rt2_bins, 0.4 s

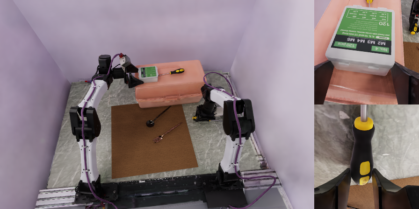R 366 -264 22, -4 0 -100, -99 16 4, 31. L 544 63 236, 16 -98 -14, -99 -17 0, 85. Camera -117 5 946, 55 -3 -84, -8 -100 -2

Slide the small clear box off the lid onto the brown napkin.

0 129 128 127 128 126 129 254 128 128 128 128 128 128 1
